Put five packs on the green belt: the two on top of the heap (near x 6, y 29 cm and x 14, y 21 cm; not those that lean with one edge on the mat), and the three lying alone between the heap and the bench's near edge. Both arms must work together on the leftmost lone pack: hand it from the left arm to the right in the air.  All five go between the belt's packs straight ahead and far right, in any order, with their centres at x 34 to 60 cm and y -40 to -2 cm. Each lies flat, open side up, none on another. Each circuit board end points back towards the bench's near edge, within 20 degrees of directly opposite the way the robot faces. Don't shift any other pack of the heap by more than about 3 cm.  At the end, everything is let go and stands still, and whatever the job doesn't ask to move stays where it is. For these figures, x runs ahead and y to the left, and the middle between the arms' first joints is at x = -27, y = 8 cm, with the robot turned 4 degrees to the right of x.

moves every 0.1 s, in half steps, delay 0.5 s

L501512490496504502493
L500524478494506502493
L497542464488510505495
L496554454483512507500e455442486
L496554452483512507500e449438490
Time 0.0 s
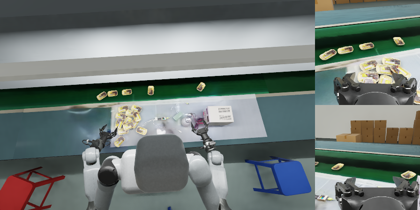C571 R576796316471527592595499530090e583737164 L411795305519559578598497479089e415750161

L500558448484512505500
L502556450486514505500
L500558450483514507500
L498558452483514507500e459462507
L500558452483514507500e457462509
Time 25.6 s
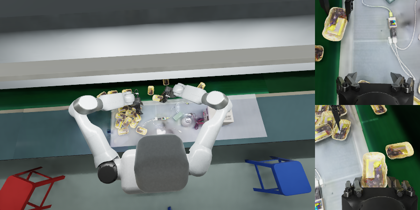C571 R509826374454588514527499596058e590698314 L468825344530595502503501400082e402686307

R570512528500534502490 L497506456502508506500
R568510531502534502490 L499506456502508506500
R570510530502534504490 L498506452500510506500
R572512530502534504490 L499504456500510506500
R572512532502534502490 L499506456500508506500
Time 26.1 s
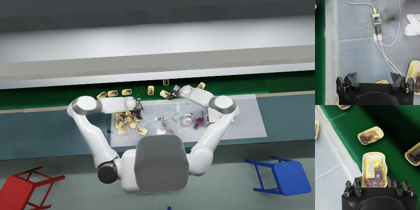C571 R526829382458586528554499584058e600702308 L468826333525597499495500400082e401685306

R568512531502534502490 L499506456502510506500
R568512531502534502490 L498508454502510506500
R568518529502534502490 L498508452500510506500e527488510
R566520529502532502490 L500508454500508506500e531488511
R554524522502532502490 L500508454500508506500
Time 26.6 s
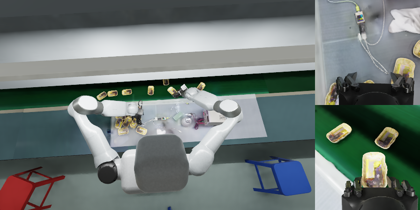C571 R542832391466585541577499564058e606706304 L468827322521598498488500401082e404684307

R547524520504534500490 L498510452500508506500
R531526511502532500490 L497510456500508506500
R521524508502532502490 L499510460500508504500
R509522507502526502490 L498510470500508504500
R506522502502518500490 L496510474500508506500e535498513
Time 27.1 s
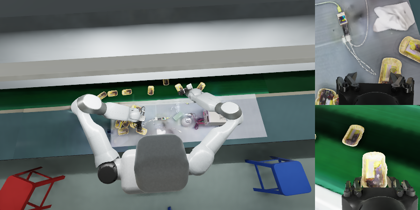C571 R558835399479583552593499538058e608711302 L468829311515599498480501402082e408683309

R502520500500508500490 L497510482502508506500e539496513
R500518500 L497508484502508506500
R500508500 L497504490
R498508500 L497506490500504504500
R498510500 L497508492
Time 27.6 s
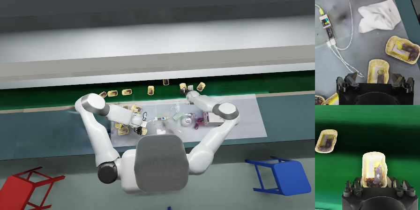C571 R564841401493581558599499513058e607716303 L468832303511599498473501404082e413684311

R498510500 L499508492500504502500
R498510500 L496510496500504504500
R498510500 L496512498502504504500
R498510500 L496510502
R498506500 L498506502
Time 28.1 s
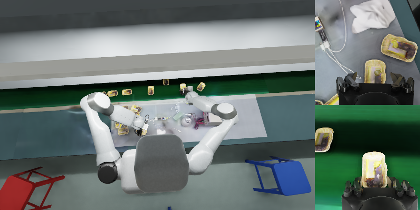C571 R564844401494582557599499512058e605718304 L469833301507600498468501405082e419684313

L498504504
L498502504
L498500504
L498500504
L498500504
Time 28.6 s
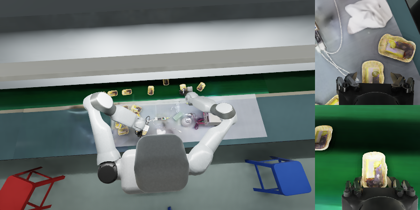C571 R564846401494582557599499512058e604719304 L469835299506600498466500406082e421685314

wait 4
R500500500500500500516 L500512500
R500500500500500500516 L500522500
R500500500500500500513 L500526496498502500500
L502524496
L502520496
L502518496
L504514498
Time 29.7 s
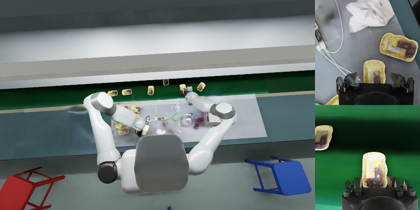C571 R564846401493582557599499512069e604719304 L468837300505600499466501406082e421687315

L504514496
L502512496e494518502
L502510496e492518501
L504510496
L504510496
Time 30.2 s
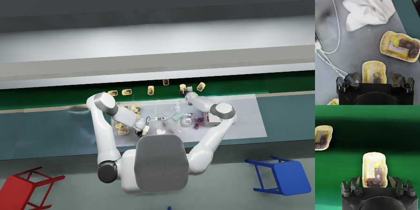C571 R564846401493582557599499512072e604719304 L468842300505600499465501406082e422691316

L502506496
L502502498
hold
L502500498
L502500496
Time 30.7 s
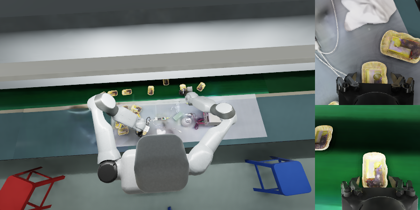C571 R564846401493582557599499512072e604719304 L468844300505600499465501406082e422694316

L502500496
L502500496
L502500496
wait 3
R500486500500500500508 L502500498500502500460
R500472500500500500508 L502500498500502500460
R492452495500494500506 L502500500500500500469
R485444491500486500500 L500500500500500500483
R473446484500474500500 L500492500500500500483
R468454477498468500500 L500484500500500500483
R464464475498466498500 L500470504502508502490
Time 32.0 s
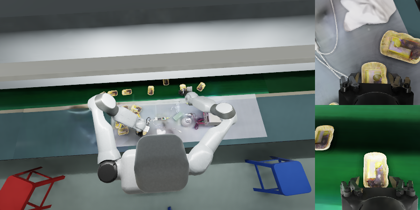C571 R563844401493582557599500513078e605717303 L469845300505600499464501407058e422695316

R460466477500466498500 L498464506502518502490
R456472472498466498500 L501462512502530502490
R456476470498468498500 L497466514502534504490e511460493
R454478472498466498500 L498470522504536504490e503468492
R450480470498466498500 L502472526502536502490
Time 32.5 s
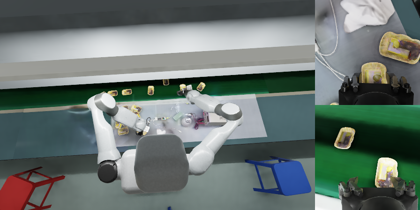C571 R554833396480583553593500536080e609710301 L469842299505600498462500407058e422692316

R450480474498466498500 L503476534502538502490
R446482470498464498500 L499482542504538502490e496484494
R448484472500464498500 L499486544506536502490e478498496
R448484472500464498500 L505490541504534500490
R448484472498466498500 L507492539504536502490
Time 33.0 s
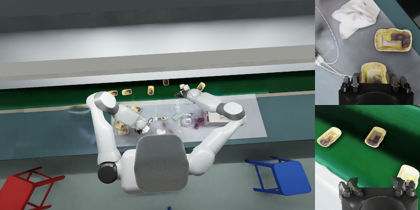C571 R542828388466584542578499563080e609704301 L470834302503600498435500424058e425683315

R446484474500466496500 L500492546506536504490e490502499
R446484474500464496500 L498494546504536502490e472514500
R446484472500464498500 L505498543502534498490
R448484476500466498500 L504500544504536500490
R448486474500464496500 L502500546506536502490e484514501
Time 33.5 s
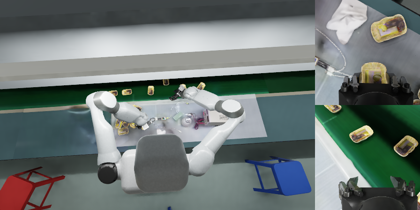C571 R528824380455585527553501585080e605700304 L471830311501600500413501451058e427679314

R446486474502464496500 L500500546506536502490e466524501
R446486474502464496500e466492521 L507502541502534498490
R448488472500464496500 L507500541504536498490
R442486473500466498500 L503498544506536500490e476516500
R442490471500464498500 L499498544504536500490e462526499
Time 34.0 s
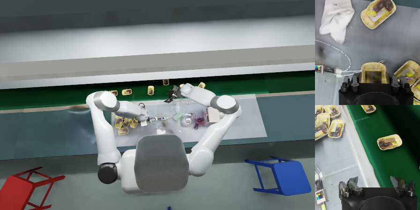C571 R515821372451586511523500597080e598697309 L472830321500600503401500485058e426679314

R442490471502464498500 L505500543502534498490
R444494473502464496500 L507498543504534498490
R442496469502464496500 L503498544504536500490e478520498
R448502476502464498500 L499498542504536500490e466526497
R454508474502464498500 L505498541504534496490
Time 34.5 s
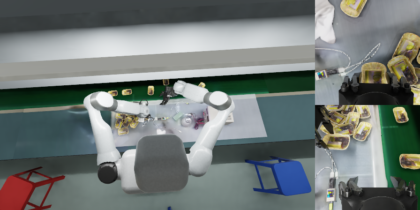C571 R501818364452587495491501600080e588695315 L473830330502600504402501520058e421683314

R465512481502466496500 L505496533504536498490
R469512482502464496500 L500496530504534498490
R477514490502470498500 L498494524502534498490e488502497
R483516493500478498500 L496494522504536500490e488500497
R488516495500490498500 L500494520504528498490
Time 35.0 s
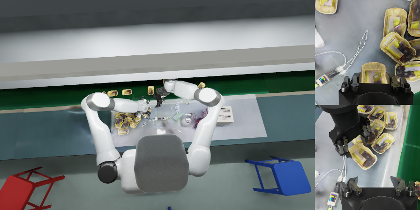C571 R489818357457589482460499592080e574694321 L475830338505600506415502552058e416687313

R490514495e500520502 L501492516500522498490
R496508498e510518499 L495494514500510500490
R496506498 L495492514
R498508500 L496490506
R500508500 L497488508
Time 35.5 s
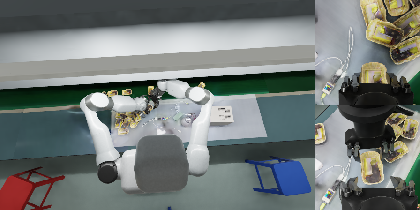C571 R483821353464589473440500580080e565697324 L476829343509599506436501577058e415687313

R498508500 L500494504
R496510500
R496510500
R498506500e508514499
Re510512499
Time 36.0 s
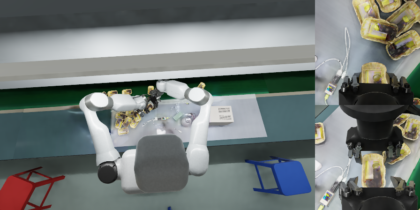C571 R482823352464589473440500580080e565700324 L475827345509599506440501580058e415686313

hold
R504500502
R504500502
R504500502
hold
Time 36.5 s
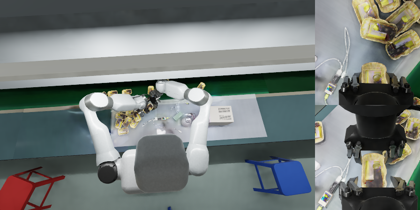C571 R481824352464590473440500580080e564702324 L475827345509599506440501580058e415685313

hold
hold
hold
R500500500500500500460
R500500500500500500460
R500502500500500500470
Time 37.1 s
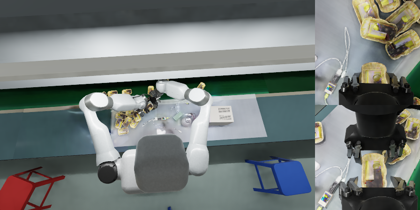C571 R482824352464590474440500580080e565702324 L475827345509599506440501580058e415685313

R500500500500500500483
R500500500500500500483
R500500500500500500483
hold
hold
hold
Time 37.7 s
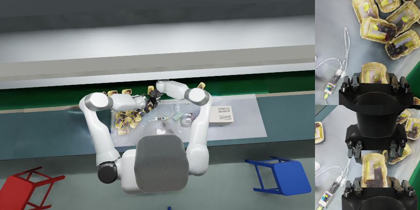C571 R482824352464590473440500580058e565702324 L475827345509599506440501580058e415685313

hold
L500500498500500500525
L500500498500500500525
L500500500502500500520
L500500500502500500506
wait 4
R509500507 L496498498
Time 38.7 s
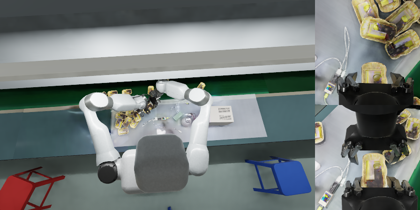C571 R482824352464590473440500580058e565702324 L475827345509599506440501580082e415685312

R517498513 L494494498
R532500525500508500490 L492492495500496500500
R542500531500518502490 L491492493500492500500
R545502534500530502490 L489494489500486502500
R548504532498536502490 L491494491500482502500
R544504528498538502490 L493494489500482500500
R546504530500538502490 L489494491502482500500
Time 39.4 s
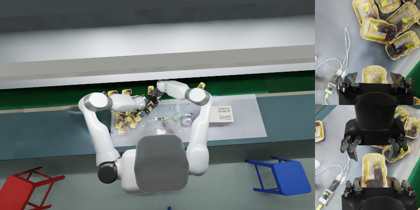C571 R484824354464589474441500581058e568702323 L474825345509599507438500579082e414684312

R542504525498538504490 L489496489502482500500e498492496
R542502529498538504490 L491498487500482500500e498494498
R542504529500538504490 L485500487500482502500
R542506527500538504490e554516474 L487502487500482502500
R542508525498538504490 L489500487500482502500
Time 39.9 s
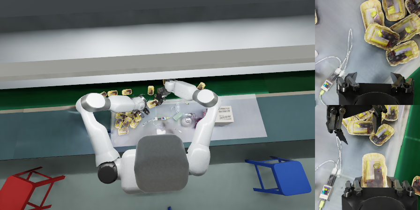C571 R495826363456589486469499595058e579703320 L471824343507599508427499568082e412683311

R540506527500538506490 L491500489500482502500
R542506525500536504490 L491500489500482502500
R542508525500538504490 L491502489502482500500e478514494
R540506527500538504490 L489502487500482500500e476518494
R540508523500538504490 L489504481498482500500
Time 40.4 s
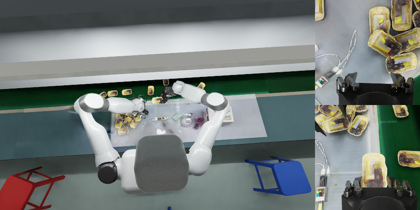C571 R506827371452587502504499600058e591705314 L469824340504599510416498554082e410683310

R540506527502538504490 L493504487500482500500
R540508523500536504490 L491506485500482502500
R540508525500536504490 L491506485500482502500
R540508527502538504490 L491504485500482500500
R540508525502538502490 L489504487500482500500
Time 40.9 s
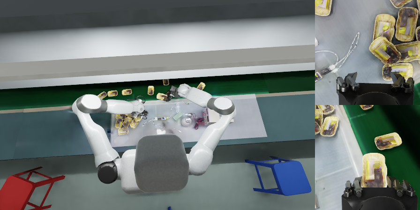C571 R516829379453586520538499593058e600709308 L466823338502599511408497539082e407684309

R540510523500536502490 L489506487498480502500
R536510525500536504490 L491506485498480502500
R538512525502538504490 L491506487500482502500
R536514525502536502490e500512498 L491506487500482500500
R534516523502536502490e496512502 L491506485500482500500
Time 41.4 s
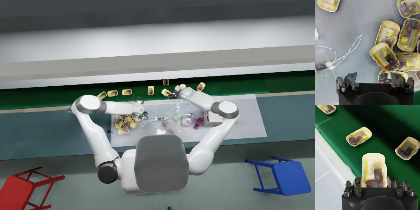C571 R527831386461584537567499574058e606713304 L463824335499599512402496522082e405686309

R532520525502536502490 L489506487500482502500
R526524522502536502490 L491506485498482502500
R519524518504536502490 L491508487498482502500
R509524513502536502490 L491508487500482500500
R502524506500528502490 L491508489500480500500e486518497
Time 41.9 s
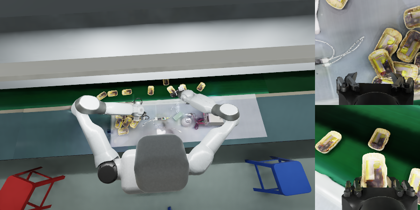C571 R538834394475583550588499547058e607718302 L460825333495599511400495504082e404687308

R496518506502520502490 L491508487498480502500
R496518504502510500490 L493510487498482502500
R494516502 L492510493500482500500
R496512502 L492512495500482500500
R496512502 L494512496500484502500
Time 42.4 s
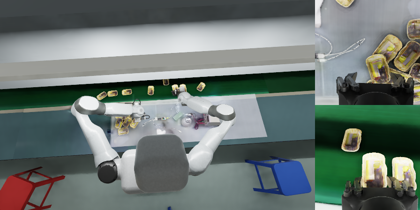C571 R545840398491582557599500516058e604723303 L457826330492599510401494486082e402690308

R496510502 L496510498500488502500
R494510502 L500508500500490500500
R494510502 L500508502500492500500
R494510500 L498508500500494500500
R496506500 L498506500
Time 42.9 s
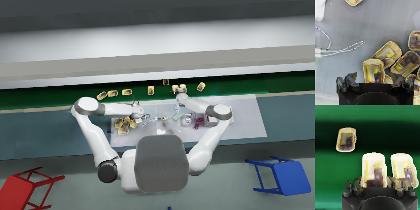C571 R545843398494581558599499511058e602726304 L455829328490599508405493470082e401693308

R496502500
R494500502
R494500502
R494500500
R494500500
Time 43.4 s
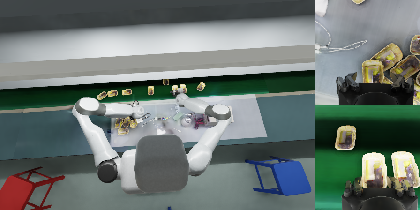C571 R545845398494581558599499511058e601728305 L455830328489599507407493465082e401695308

R496500500
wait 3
R498500500500500500516 L500504500
R500500500500500500516 L500510500
R500500500500500500513 L500516500500500502500
L498522502
L496524502502500502500
L496522504
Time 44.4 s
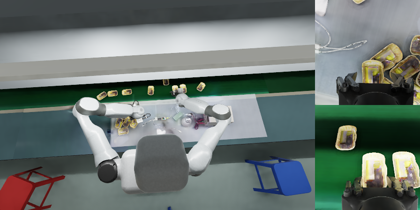C571 R545845398494581558599500511059e601728305 L455830328489599507407493464082e401696309

L498512504
L498510506
L498514504504502502500
L498510504
L498508502
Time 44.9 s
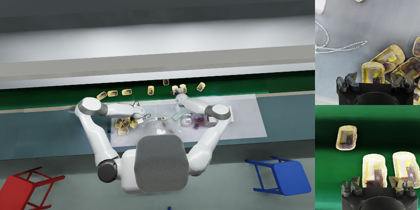C571 R544845398494581558599500511072e601728305 L455835327489599507408492463082e403699310

L498510506
L498512504
L498510504
L498510506
L498508504
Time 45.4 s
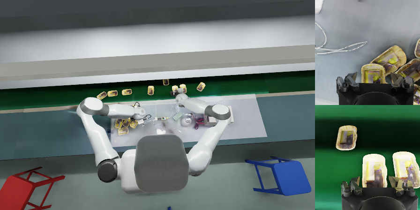C571 R544845398494581558599500511072e601728305 L455837328488599508408492462082e404701310

L498504504
L500502504
L500502504
L500500504
L498500506
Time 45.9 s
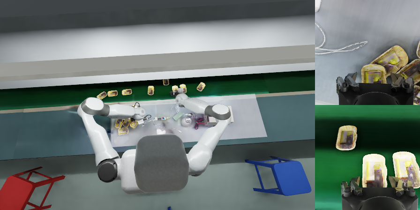C571 R544845398494581558599500511072e601728305 L455840328488599507408492462082e404702311

hold
hold
hold
hold
R500488500500500500509 L500500500500500500460
R500476500500500500509 L500500500500500500460
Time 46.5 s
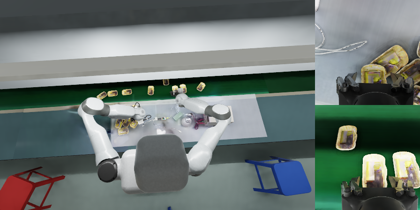C571 R544845398494581558599500511072e601728305 L455840328488599508407491463082e404703311

R496458498500492500506 L500500500500500500470
R491446493498484502500 L500500500500500500483
R485448485498474500500 L500490500500500500483
R483452481500466498500 L500482500500500500483
R478460472498464500500 L504472500500508500490
R478464472498464500500 L510466499500516500490
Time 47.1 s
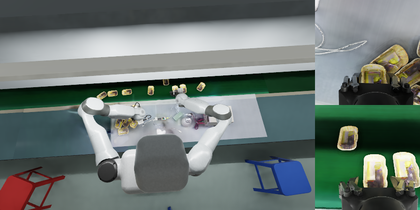C571 R543842397492582557599500514080e603725304 L455840328488599508407492463058e404702311

R476466472498464498500 L515466507504526500490
R474470470498464498500 L521472510506534500490
R470472470498464498500 L527480510504536498490
R470474468498464498500 L531486511504534498490
R468474467498464498500 L531490514506534498490
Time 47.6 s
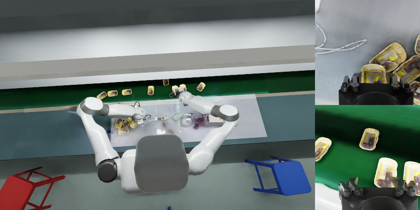C571 R536832391475583550590500544080e608717301 L455835329488599510405492469058e405699311

R470476468498464496500e491460511 L533492513504536498490
R468478467498462496500e485458515 L531496514504534498490
R462478469500460496500 L531498516504534496490e502502500
R462478469500462498500 L531500516504534496490e496506500
R462482467500464498500 L533500519504532496490
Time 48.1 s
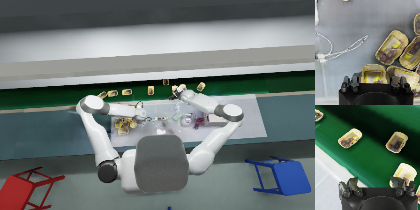C571 R528825381462585537570500572080e610710300 L463830333494598518400494500058e407693311

R462482469500464496500 L535500517504534496490
R461484467500462496500e470468524 L531502518504534496490
R460484469500462496500 L528502520504532496490e496508500
R462488467500462496500 L528500522504532496490e492510499
R458488469500462496500 L533500519502532494490
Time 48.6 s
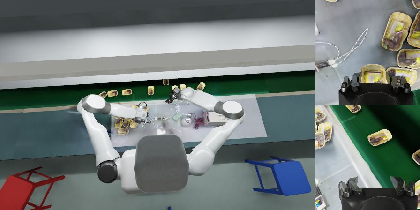C571 R519821372454586521541500591080e606703303 L471830338503597523405496532058e410691312

R461492467500462496500 L534500521502534494490
R460496471502460496500 L528500520502534494490
R464502471502462496500 L524498520502532494490e492506499
R468506477502462496500 L517496517502532496490e488508497
R473508482500462496500 L519496514502532494490
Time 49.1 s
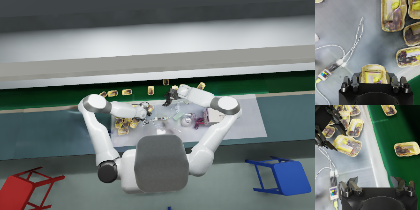C571 R509818362452588503508501600080e599697309 L480830342515596524420498560058e411691312

R481512488500470496500 L517496511502532494490
R483516491502476496500 L511496511502532494490
R489516493500488498500 L509494513500526494490
R490514495 L507492513500520496490e492504497
R492512497 L505490510502510498490e486506497
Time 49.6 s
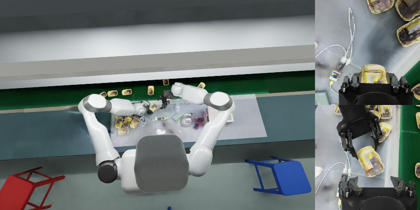C571 R501819354456589488473500596080e590696314 L487829346527595519444500583058e411691312

R492510497 L506490504
R494508500 L506492498
R494508500 L504494496
R492510499 L504496498
R494508500 L502496498
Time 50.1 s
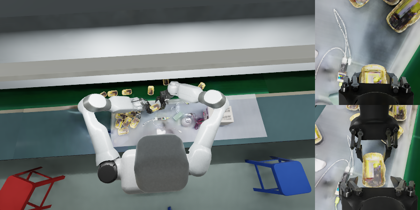C571 R498822353458589484463500593080e584697318 L489828348533593513463500593058e411690312

R496504500 L502498498e486510497
L502498498e486510497
L504500498
hold
hold
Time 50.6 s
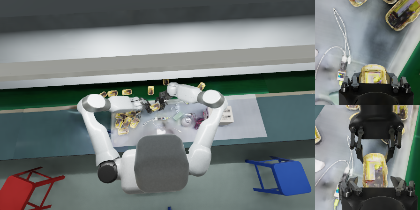C571 R497824352458589483463500593080e583698318 L489827348534593513463501593058e410691312

R498500502500500500460
R500500502500500500460
R500500500500500500470
R500500500500500500482
R500500500500500500482
